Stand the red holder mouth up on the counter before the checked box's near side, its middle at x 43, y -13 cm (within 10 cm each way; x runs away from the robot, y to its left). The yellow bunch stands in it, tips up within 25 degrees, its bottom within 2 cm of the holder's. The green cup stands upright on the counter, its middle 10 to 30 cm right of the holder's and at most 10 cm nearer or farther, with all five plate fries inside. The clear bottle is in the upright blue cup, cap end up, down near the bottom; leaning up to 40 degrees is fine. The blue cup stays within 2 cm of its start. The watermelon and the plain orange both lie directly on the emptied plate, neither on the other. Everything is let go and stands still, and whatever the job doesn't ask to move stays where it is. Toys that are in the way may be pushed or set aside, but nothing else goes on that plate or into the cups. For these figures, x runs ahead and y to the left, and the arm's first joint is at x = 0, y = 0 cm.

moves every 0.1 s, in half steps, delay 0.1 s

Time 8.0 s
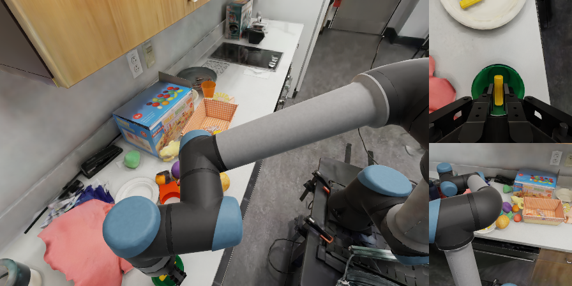C548 R470647276500600500580500440012

R500548504
R500532504
R502522504
R502514504500502500514
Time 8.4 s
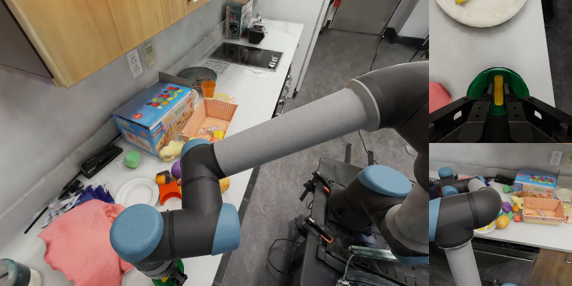C548 R470652276500600500580500440012

R502510504500502500507
R500506504500502500507
R500506504500500500507
R500504504
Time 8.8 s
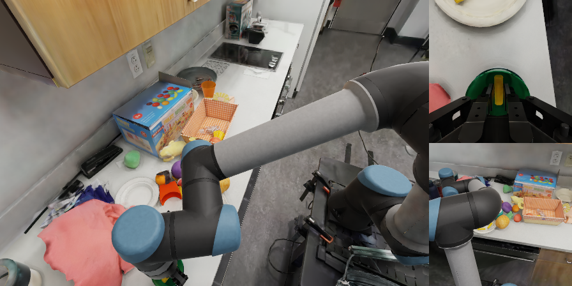C548 R470653276500600500580500440018

R500504502
hold
hold
hold
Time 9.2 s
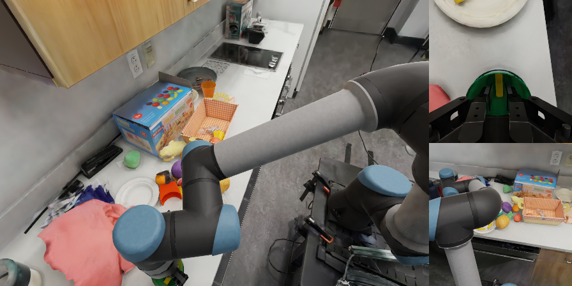C548 R470653276500600500580500440019

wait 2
R500474500
R500450500
R502408504
R504370506
R534392542494488502507
R564426577490476503507
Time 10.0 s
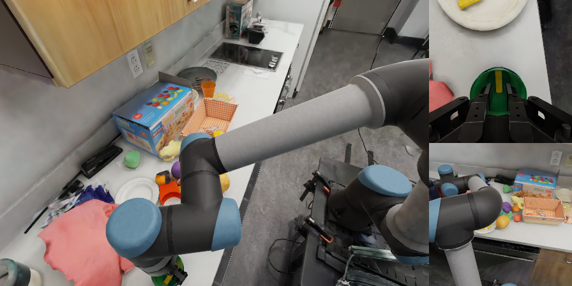C548 R471644277501600500580499440019

R592472609484464503507
R611510630482456503507
R620534640480452503500
R626548645480452505500
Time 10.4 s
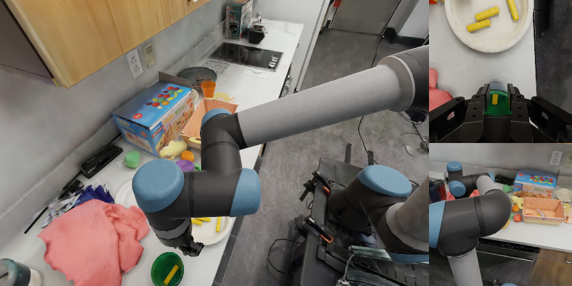C548 R481642291501600494588496453026

R626552643480452505500
R624554641480452505500
R602560613482462505500
R581564584486470505500
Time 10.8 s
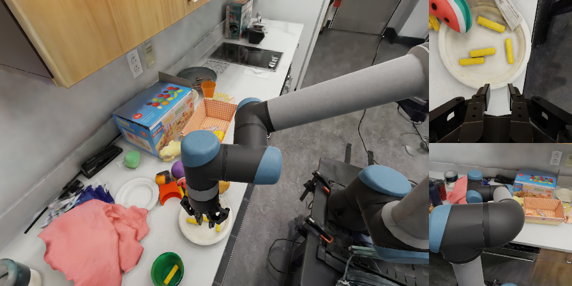C548 R496649308502599486596494472026

R551548551490480503500
R530532528494488502500
R515514513498494502500
R506504506
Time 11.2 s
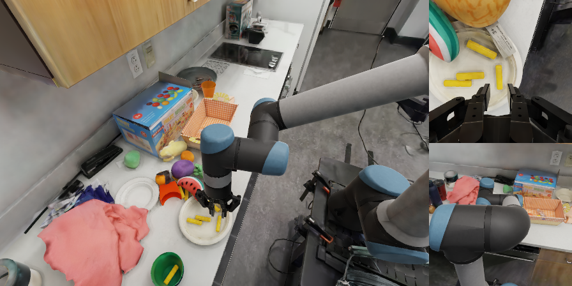C548 R502655314502598482598494480026

R502498502
R502496500
R500496500
R500496500
